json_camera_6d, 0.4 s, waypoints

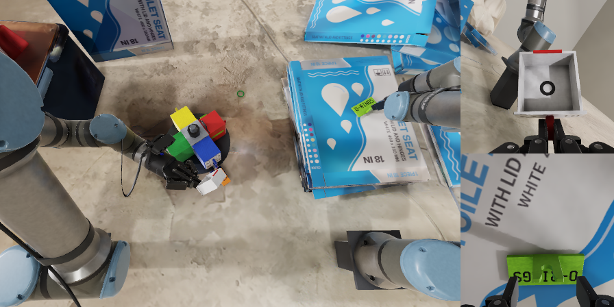R 570 -188 875, -13 12 98, -87 47 -17, 59. L -90 98 698, 87 47 -15, -40 49 -78, 9. Camera 945, 1 -33 -94
{"right": {"position": [0.570, -0.188, 0.875], "rotation": [0.477, 0.878, -0.039, -0.869, 0.465, -0.169], "gripper": 0.059}, "left": {"position": [-0.090, 0.098, 0.698], "rotation": [0.291, -0.735, -0.613, -0.397, 0.490, -0.776], "gripper": 0.009}}

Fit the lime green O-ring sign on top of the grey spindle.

{"right": {"position": [0.563, -0.184, 0.911], "rotation": [0.480, 0.876, -0.043, -0.869, 0.468, -0.161], "gripper": 0.058}, "left": {"position": [-0.090, 0.097, 0.698], "rotation": [0.291, -0.735, -0.613, -0.397, 0.490, -0.776], "gripper": 0.000}}
